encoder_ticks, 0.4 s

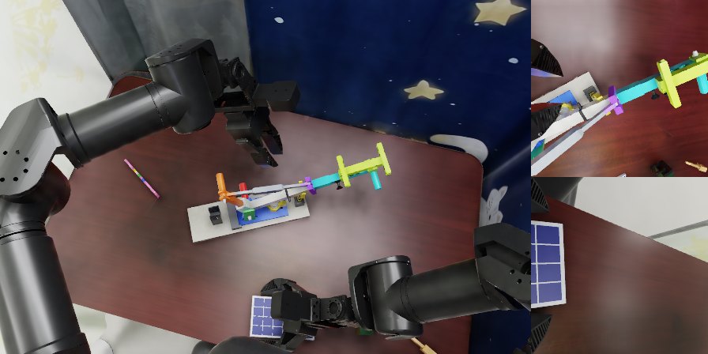R joints -112 -22 154 -132 -71 -8 -4, 183 38 15, -20 68 -70, 98 20 -8, 94. L joints -102 39 -100 -86 47 37 -67, 499 91 154, -17 -47 -86, -99 6 16, 28. Camera 148 14 969, 35 9 -93, 26 -97 0
769,1802,3799,548,1244,1954,2000,94,892,2489,905,1073,2587,2471,1281,28

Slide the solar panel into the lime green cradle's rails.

783,1811,3792,556,1243,1955,1992,48,892,2489,905,1073,2587,2471,1281,29
